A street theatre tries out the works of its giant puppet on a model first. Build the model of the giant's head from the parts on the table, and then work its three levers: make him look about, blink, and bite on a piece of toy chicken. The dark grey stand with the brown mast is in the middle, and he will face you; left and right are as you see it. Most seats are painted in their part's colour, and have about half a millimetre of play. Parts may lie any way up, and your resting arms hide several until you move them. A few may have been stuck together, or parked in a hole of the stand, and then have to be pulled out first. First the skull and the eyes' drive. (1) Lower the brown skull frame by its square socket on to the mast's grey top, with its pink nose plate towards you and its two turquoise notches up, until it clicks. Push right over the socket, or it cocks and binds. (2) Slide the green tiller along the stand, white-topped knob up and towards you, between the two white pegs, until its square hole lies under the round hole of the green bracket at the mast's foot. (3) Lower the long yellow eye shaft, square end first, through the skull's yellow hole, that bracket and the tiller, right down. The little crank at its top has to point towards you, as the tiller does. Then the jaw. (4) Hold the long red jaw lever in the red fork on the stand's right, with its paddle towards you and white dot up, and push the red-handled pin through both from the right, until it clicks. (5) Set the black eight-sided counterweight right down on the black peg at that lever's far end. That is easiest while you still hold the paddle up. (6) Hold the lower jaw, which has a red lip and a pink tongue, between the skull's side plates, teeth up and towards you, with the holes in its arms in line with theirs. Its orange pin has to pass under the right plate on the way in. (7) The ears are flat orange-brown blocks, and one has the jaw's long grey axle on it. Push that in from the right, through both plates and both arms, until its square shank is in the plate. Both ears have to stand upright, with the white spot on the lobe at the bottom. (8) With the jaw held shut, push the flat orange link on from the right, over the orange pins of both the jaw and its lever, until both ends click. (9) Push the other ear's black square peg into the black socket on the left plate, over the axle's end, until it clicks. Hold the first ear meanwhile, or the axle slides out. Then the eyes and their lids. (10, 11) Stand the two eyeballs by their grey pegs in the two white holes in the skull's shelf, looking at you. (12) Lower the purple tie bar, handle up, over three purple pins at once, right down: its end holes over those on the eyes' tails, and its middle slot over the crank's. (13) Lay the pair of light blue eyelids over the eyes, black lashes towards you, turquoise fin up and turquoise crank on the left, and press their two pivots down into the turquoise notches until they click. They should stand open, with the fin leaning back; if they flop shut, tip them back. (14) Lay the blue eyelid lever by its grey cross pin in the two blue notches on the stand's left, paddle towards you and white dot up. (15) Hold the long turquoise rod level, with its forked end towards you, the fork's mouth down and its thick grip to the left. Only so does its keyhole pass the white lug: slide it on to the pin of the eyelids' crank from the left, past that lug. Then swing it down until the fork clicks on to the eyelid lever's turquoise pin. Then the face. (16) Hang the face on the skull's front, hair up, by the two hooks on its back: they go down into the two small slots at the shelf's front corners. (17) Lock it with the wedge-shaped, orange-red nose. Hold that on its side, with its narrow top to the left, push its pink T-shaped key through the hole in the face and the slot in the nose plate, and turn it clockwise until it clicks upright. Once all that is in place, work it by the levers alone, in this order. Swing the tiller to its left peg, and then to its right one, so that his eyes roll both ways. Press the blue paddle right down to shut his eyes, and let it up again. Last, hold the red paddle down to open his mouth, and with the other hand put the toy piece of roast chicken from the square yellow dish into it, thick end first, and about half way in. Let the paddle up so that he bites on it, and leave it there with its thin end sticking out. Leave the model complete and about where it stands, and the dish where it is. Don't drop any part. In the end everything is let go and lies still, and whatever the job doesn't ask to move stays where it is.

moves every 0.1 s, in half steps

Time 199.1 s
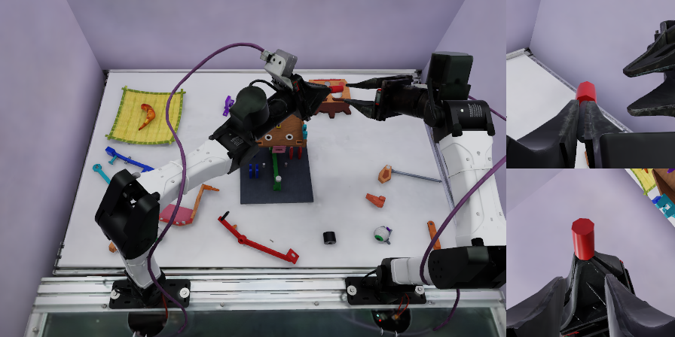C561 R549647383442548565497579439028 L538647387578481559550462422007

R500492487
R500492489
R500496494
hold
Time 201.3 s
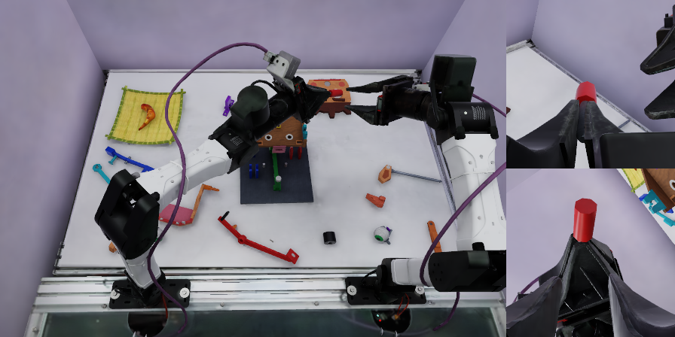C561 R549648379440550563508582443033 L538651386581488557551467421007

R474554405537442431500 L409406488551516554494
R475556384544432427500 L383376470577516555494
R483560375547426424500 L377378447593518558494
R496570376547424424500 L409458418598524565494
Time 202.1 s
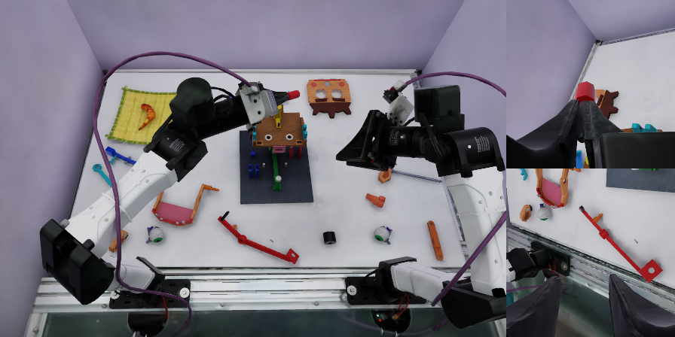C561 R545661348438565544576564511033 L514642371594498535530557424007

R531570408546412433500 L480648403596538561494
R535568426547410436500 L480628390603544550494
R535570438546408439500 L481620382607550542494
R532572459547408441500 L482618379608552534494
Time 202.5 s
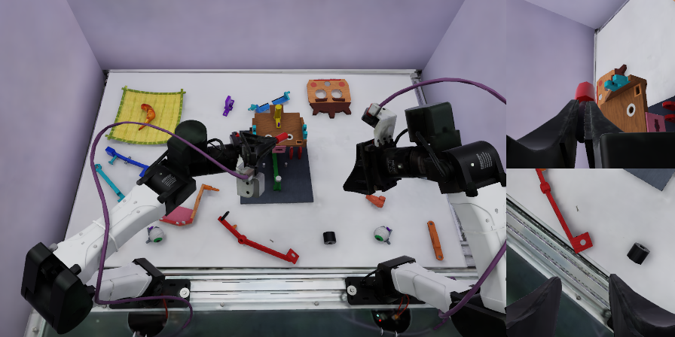C561 R549668337440573534575535556033 L509663356597511520500589454008

R527574473547406443500 L483612381609552527494
R519576493547404447500 L491606391602548519494
R513576508548402449500 L500602398595546510494
R504580522546400451500 L533592431574538505494
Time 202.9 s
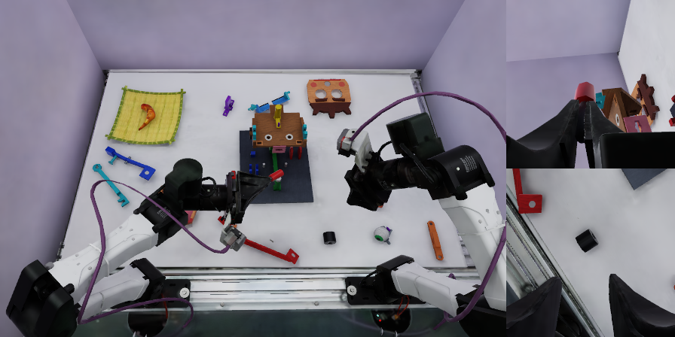C561 R551678334445580524546505589033 L507680341599516505484599499008

R494584532545398454500 L560586461554530502494
R484590538541402460500 L587568488534520500494
R479590537538404463500 L598566507521510499494
R477584530533412469500 L592566507513504500494
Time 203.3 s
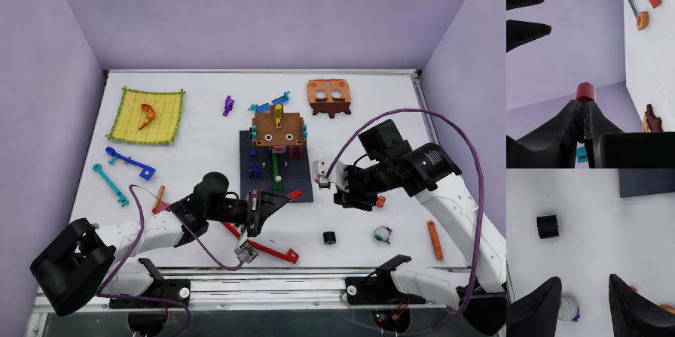C561 R549690337452587512500486599033 L520696337598521494480597513008

R477578525531418474500 L587554505511502496494
R481562519523436481500 L576540505510502492494
R486550514518450485500 L572528506509500490494
R491532510511468490500 L559518504507500491494
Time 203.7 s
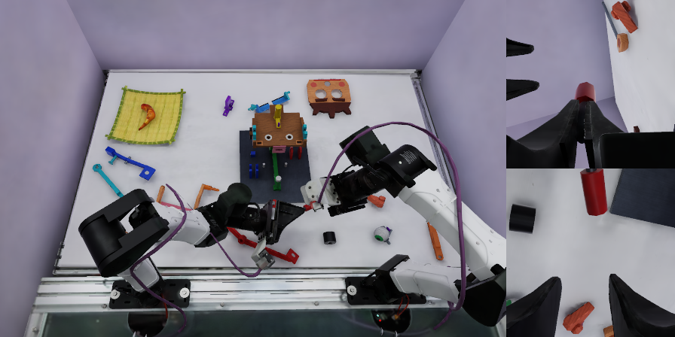C561 R547698340456590507471479593033 L529708336597524492477596514008

R495522504508480493500 L551516499506500492494
R500518500502490495500 L534504500504500492494
R501516497501494496500 L520496503502498493494
R502518495498496494500 L513486506
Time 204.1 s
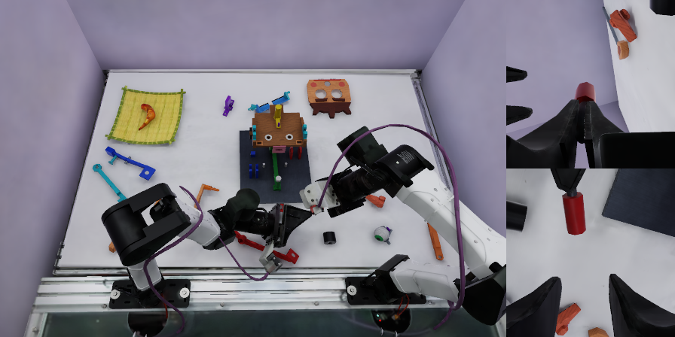C561 R546699341457590507463476590033 L534711335597522492479596517008

R502518493 L510484505
R502516493 L510490503
R501510496 L509494501
R502504499 L509496501
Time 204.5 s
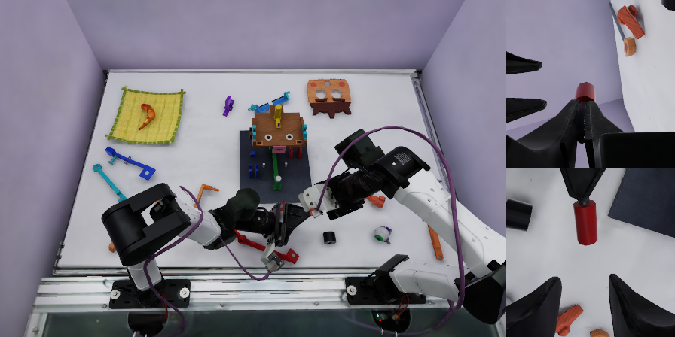C561 R546701340459591505462477590033 L535710336598520493481597518008

L507498502
L503504501
L500504500
L499504498
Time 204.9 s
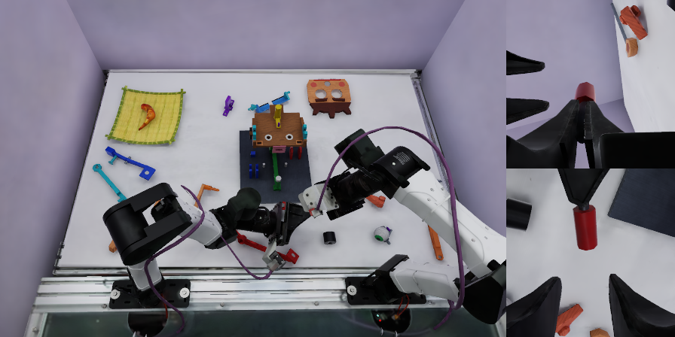C561 R546701340459591505462477590033 L536709336598520493481597517008

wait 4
R489512504500498500500
R480524509502494499500
R480524509502494499500
R482522509
R484518508
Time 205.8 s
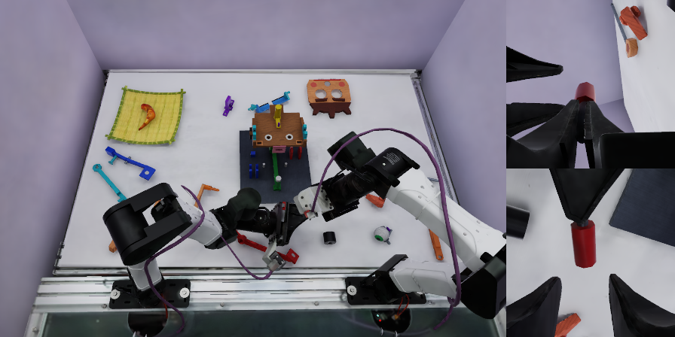C561 R544705341460592504459479589033 L536709336598520493481597517008

R487512505
R488514502
R489512504
R489514504
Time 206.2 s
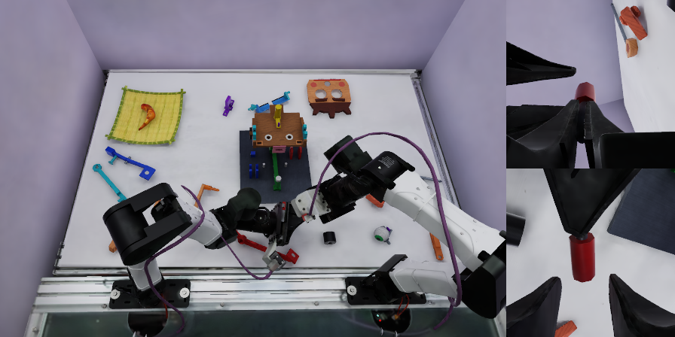C561 R543708341460591504458477588033 L536709336598520493481597517008

R490514501501502502500
R490514501498502501500
R491514499
R493510498
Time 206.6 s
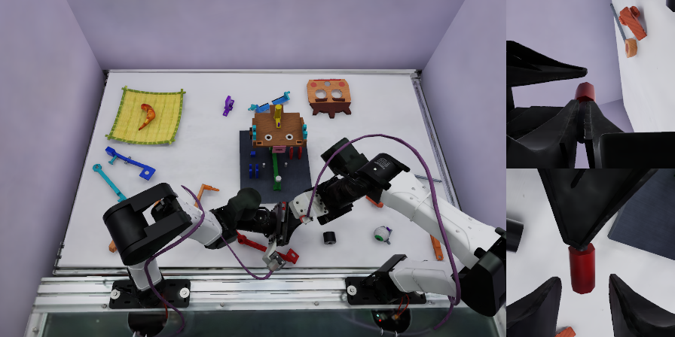C561 R542710341460592503457478587033 L536710336598520493481597517008

R495506498
hold
R496498501
hold
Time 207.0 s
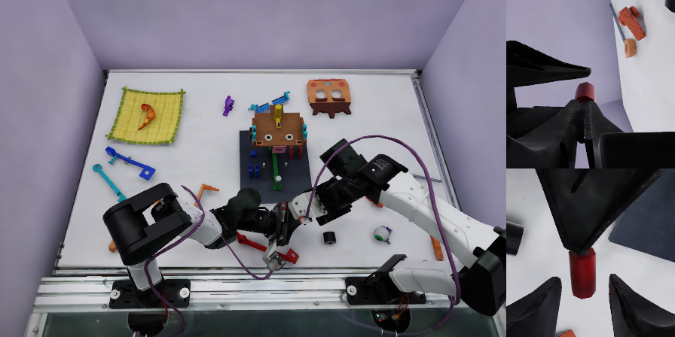C561 R541711341460592503457478588033 L536710336598520493481597517008

hold
R499498498500502500466
R500498500500502500466
R500498500500500500477
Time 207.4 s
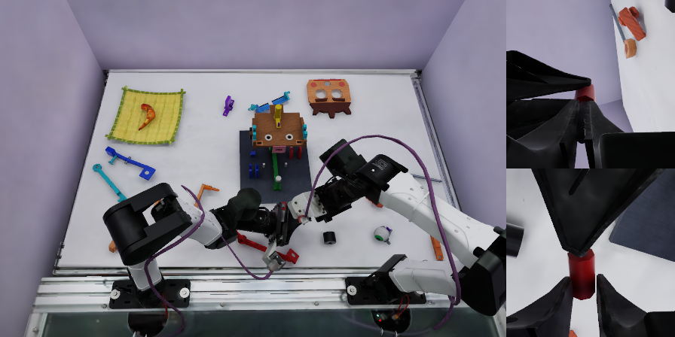C561 R541711341460591504458478588016 L536710336598520493481597517008

R500498500500500500485
R500498500500500500485
R500498500500500500485
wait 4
L498500501500500500514
L498500501500500500513
L498500501500500500511
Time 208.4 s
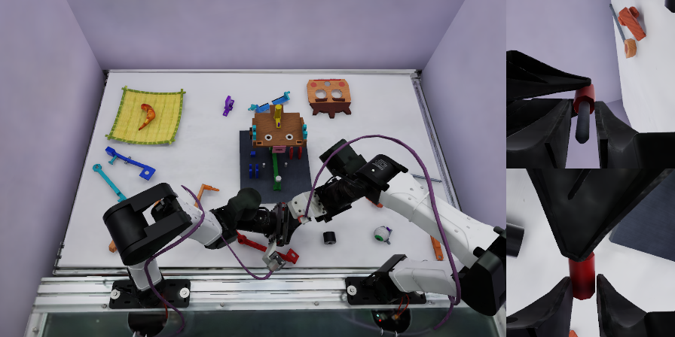C561 R541711341460592504458478588016 L536710336598520493481597517019

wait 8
L485500499501502502500
L471498496499504503500
L460496495
L459496498
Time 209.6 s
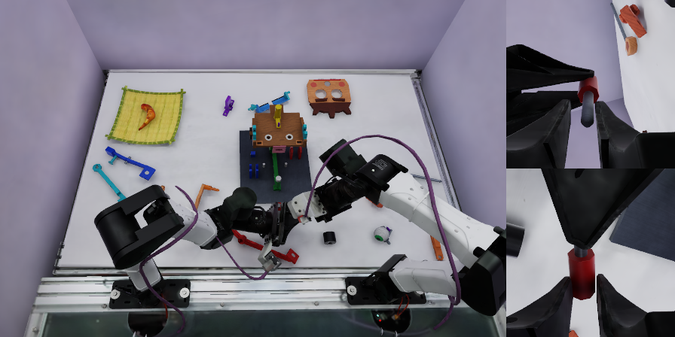C561 R541711341460592504458478588016 L532708335598520493481597517020

L466500500498502501500
L471506497
L475508496
L478504497
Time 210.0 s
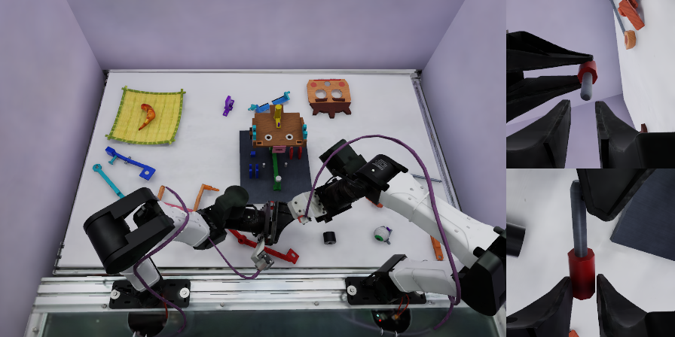C561 R541711341460592503458478588016 L528708336598520493481597517020

L478500499
L478502499
L480506499
L486508497
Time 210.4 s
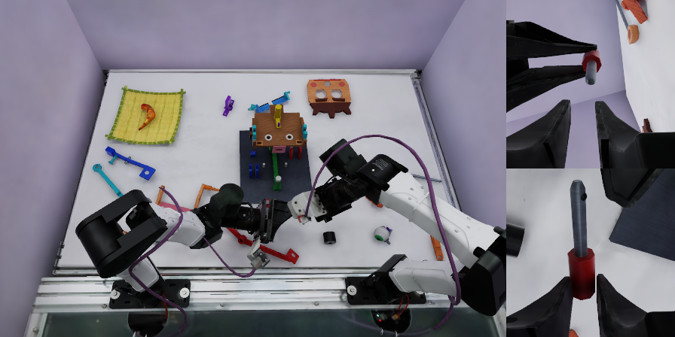C561 R541710341460592504458478588016 L526706337598519493482597518020

L492510494
L494510494
L494510496
L494510496
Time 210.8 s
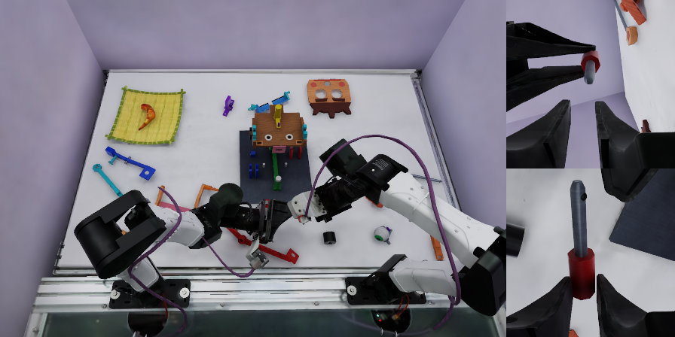C561 R541710341460592504458478588016 L525706336598520493482597518020

L495508498
L497506497
hold
hold
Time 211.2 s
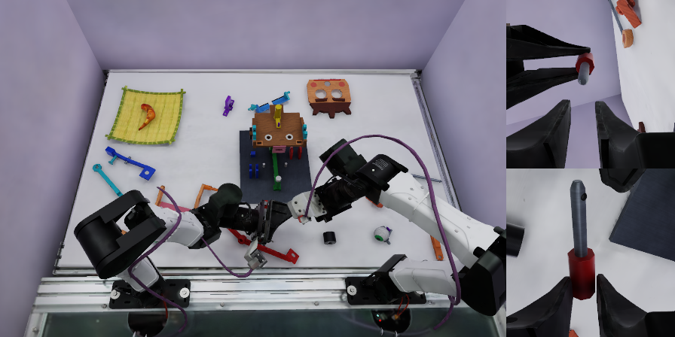C561 R541710341460592504458478588016 L525707336597521491481597517020

hold
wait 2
R518494502494514496490
R535488502487528492490
R559476511481550488490
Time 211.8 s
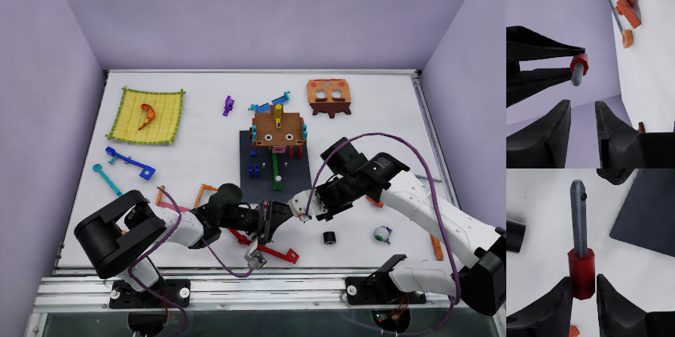C561 R543708341461592504461480590016 L525708336597521491481597517020

R578470515474568486490
R599454522471590485490
R613442525469604486490
R616438526471614489490
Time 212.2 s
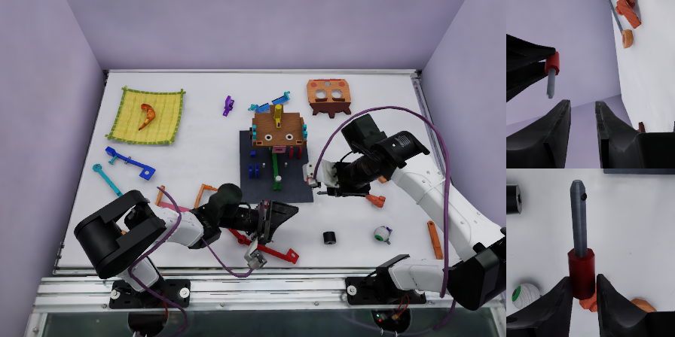C561 R555699348467594511500488599016 L525708336597521491481597517020

R615442525471620491490
R597468527470624494490
R580486533473626497490
R554518549474626499490
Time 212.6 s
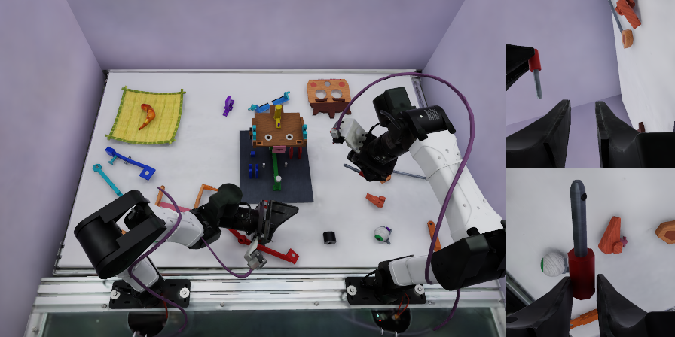C561 R569693355478596517553497585016 L525708336597521491481597517020

R536538564478628499490
R514562580483630500490
R501578597489630500490
R492592609496632499490
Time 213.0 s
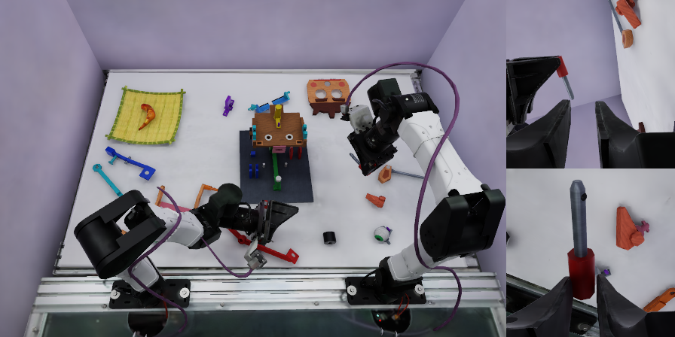C561 R571702364489599513590505544016 L525708336597521491481597517020

R489600617502634499490
R489608612506628498490
R489612606509620495490
R491606593511602494490
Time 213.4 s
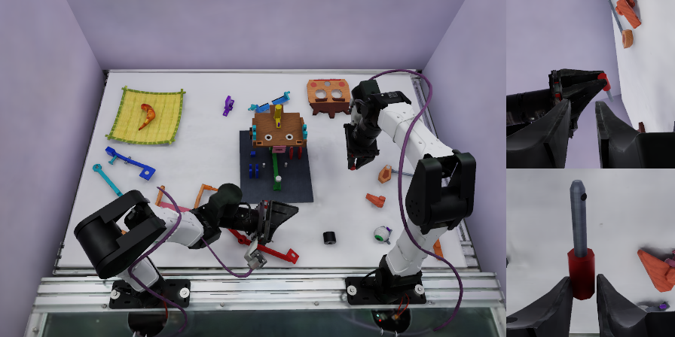C561 R568719378498599512600503491016 L525708336597521491481597517020

R493602581511588494490
R500586553509562495490
R504572528506542494490
R506548511504524494490
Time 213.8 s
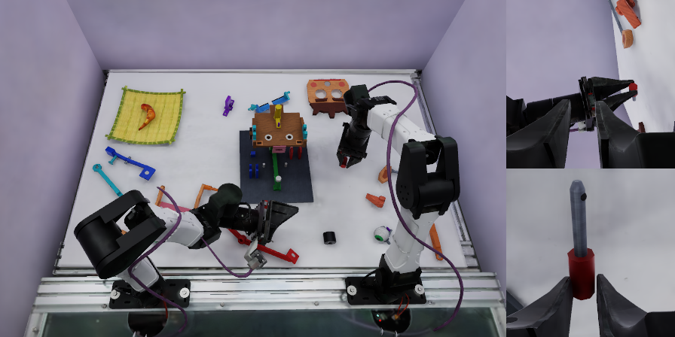C561 R567730385503599514593502464016 L525708336597521491481597517020

R508534499502516495490
R509524497501512496490
R509522495498510494490
R510522492498508494490
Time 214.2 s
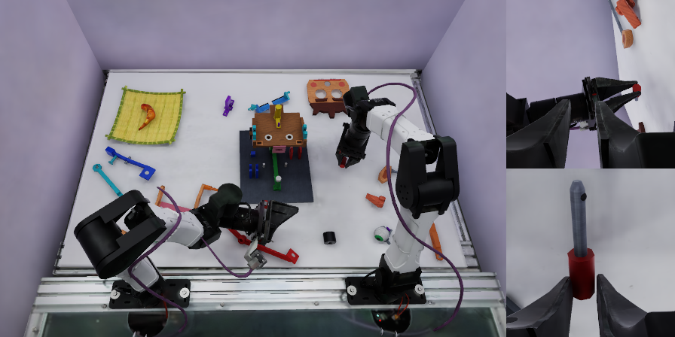C561 R567731386503599515592503462016 L525708336597521491481597517020

R509522490498508494490
R509520490498506494490
R506512494499504496490
R504504501
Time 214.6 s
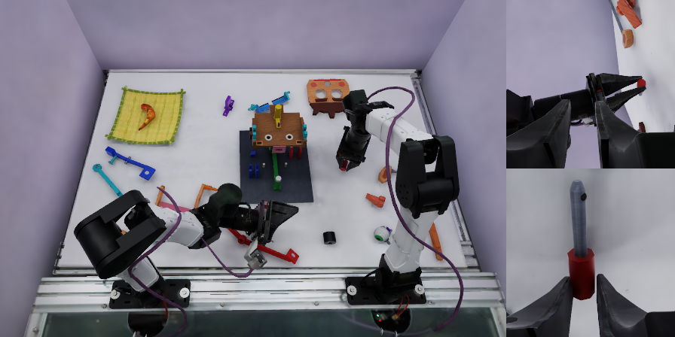C561 R568734385506599514591500459016 L525707336597521491481597517020

hold
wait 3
R500504500
R503508501497500499490
R501514502
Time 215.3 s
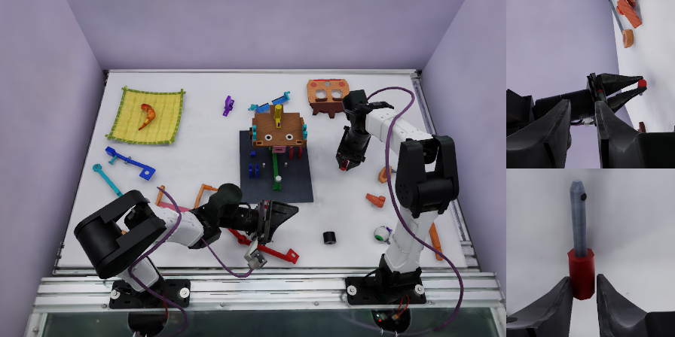C561 R568734385507599514591500459016 L525707336598521491481597517020

R501516502
R501514504
R501514504
R501514502
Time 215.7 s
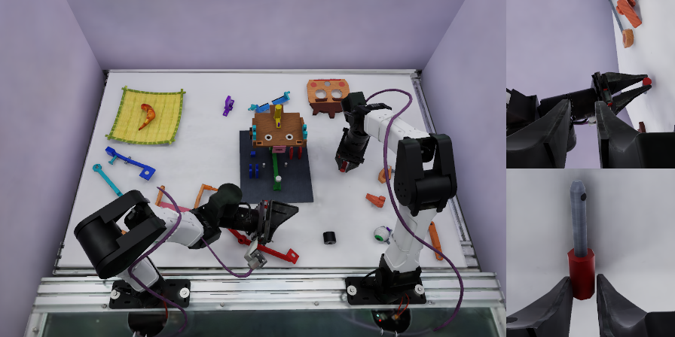C561 R568737385507599513591499459016 L525707336598521492481597517020

R502516499499500498490
R502510499
R500500500
hold
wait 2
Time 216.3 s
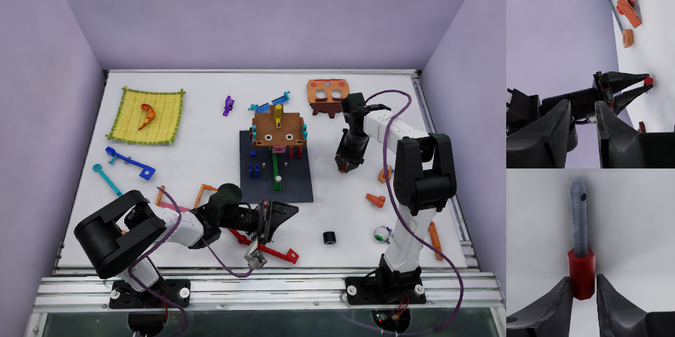C561 R568737385507599513591499459016 L525707336598521492481597517020

hold
R500500500500500500518
R500500500501500502518
R500500500501500502517
hold
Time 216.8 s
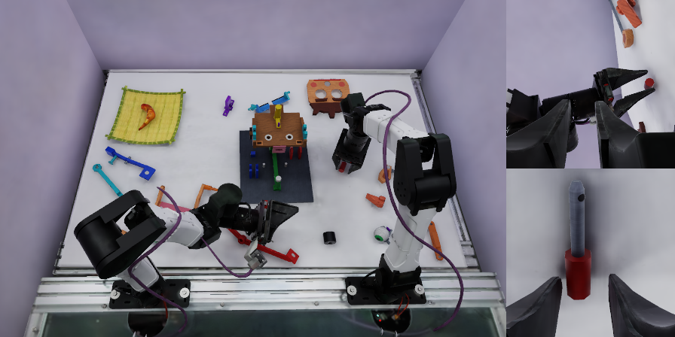C561 R568737385508599513591498459033 L525707336598521492481597517020

hold
hold
hold
hold
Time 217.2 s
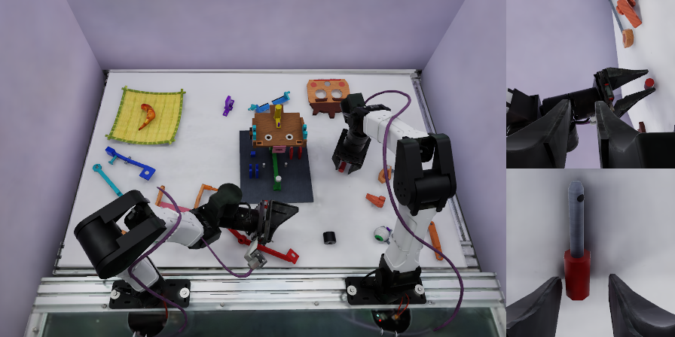C561 R568738385508599513591498459033 L525707336598521492481597517020

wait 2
R498498501
R498498501
R498498501
R497498499
R497498499
hold
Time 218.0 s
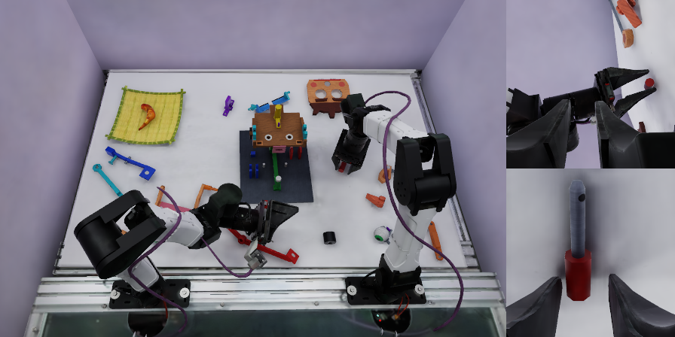C561 R568738385507599513591499459033 L525707336598521492481597517020

R498496501
R501496502
R501496502
R501496502
R501496502
R501496502
R501496502
R499496503
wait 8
R500476487496500499500
R501456472491500499500
R494430466489498500500
R488410466491496503500
R462414441486484507517
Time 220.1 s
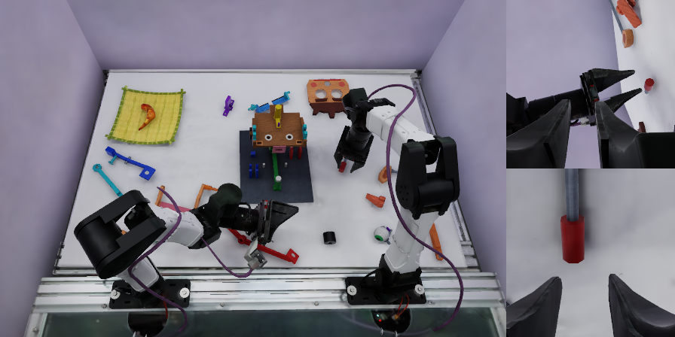C561 R567729383507599511591498459035 L525707336598521492481597517020

R438428410478474510517
R426460365467464510512
R425480340461460510500
R444500320457460509500
